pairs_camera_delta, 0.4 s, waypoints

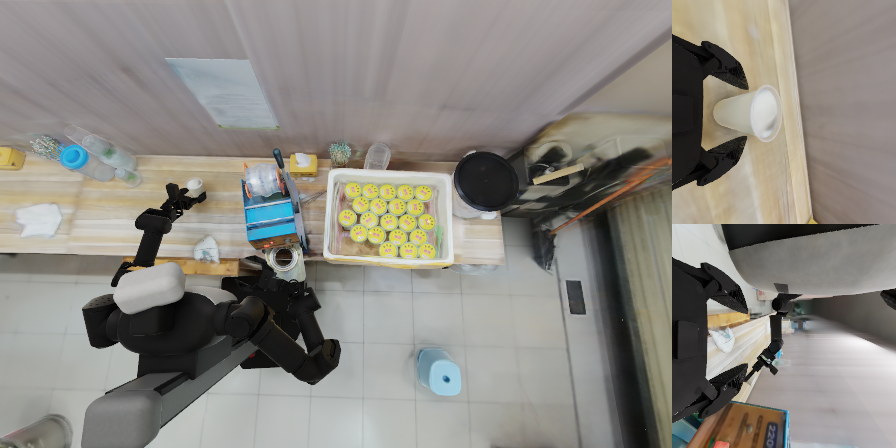R -422 190 1152, -94 -34 8, 35 -92 20, 92. L -772 -192 1497, 16 -57 81, 97 22 -4, 87. Camera 1456, -1 -22 -98

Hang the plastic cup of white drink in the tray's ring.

R: position x=-1 y=+1 z=+0 rotation rx=+0.0 ry=+0.0 rz=+0.1 | L: position x=+2 y=+0 z=+0 rotation rx=+0.1 ry=+0.0 rz=+0.0 grip=-13
